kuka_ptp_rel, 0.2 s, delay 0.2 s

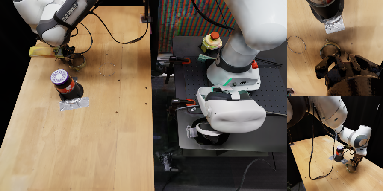R joints -14 55 13 -77 -15 128 94, 719 -51 18, -5 0 -100, 100 0 -5, 34. Camera 319 475 729, 3 -45 -89, -100 -7 0

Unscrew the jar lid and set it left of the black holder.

PTP_REL {A1 -0.04, A2 -0.08, A3 0.01, A4 -0.16, A5 -0.01, A6 0.09, A7 0.04}
GRIP(33.9)
